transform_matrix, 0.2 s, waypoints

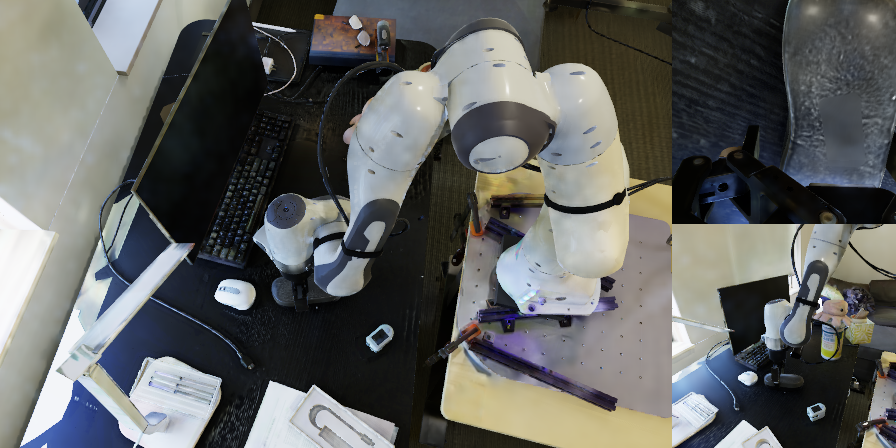R 490 136 23, -3 6 -100, -35 94 6, 87. Camera 304 495 1161, 12 -42 -90, -97 -24 -1
matrix: -0.937 -0.347 -0.026 0.490 -0.348 0.936 0.056 0.136 0.005 0.061 -0.998 0.023; gripper: 0.087

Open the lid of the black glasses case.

matrix: -0.940 -0.339 -0.022 0.478 -0.340 0.938 0.073 0.138 -0.004 0.076 -0.997 0.033; gripper: 0.088
